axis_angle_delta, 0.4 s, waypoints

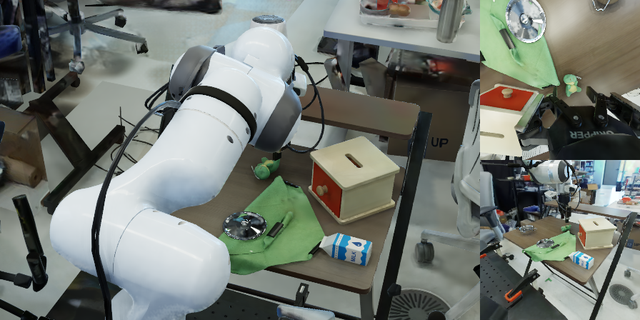R 759 130 79, 0 0 -100, 42 91 0, 73. Camera -612 -423 1129, 74 33 -59, 41 -91 0

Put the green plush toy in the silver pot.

position: 0.7 0.1 -0.9; rotation: 0.14 0.39 0.91 1.1; gripper: 7.2
